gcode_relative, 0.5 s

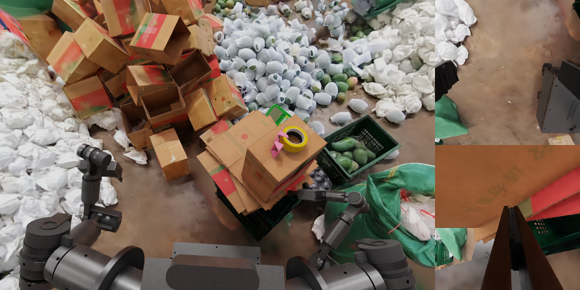R 411 -353 802, 26 72 -65, 28 -70 -66, 0. L 413 544 836, 0 1 -100, 1 -100 -1, 96. Camera -32 -8 2031, 49 2 -87, 6 -100 1

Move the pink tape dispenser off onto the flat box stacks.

T1 G91 G1 X20.7 Y16.0 Z-3.2
